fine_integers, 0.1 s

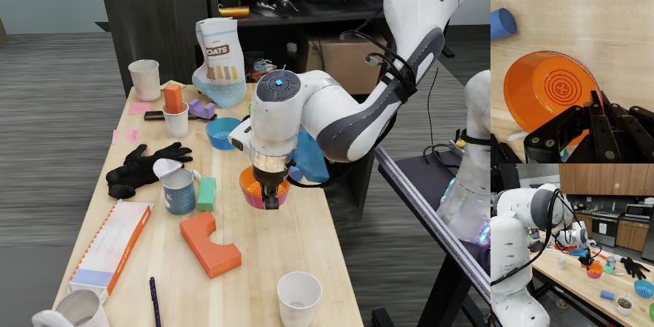R 523 -37 78, -4 -23 -97, 16 96 -23, 6. Camera 730 610 716, -19 -77 -61, -97 24 -1
52260,-3654,7770,-2609,-30846,3653,581

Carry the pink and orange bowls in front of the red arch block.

52306,-3477,7763,-2885,-30810,3766,0
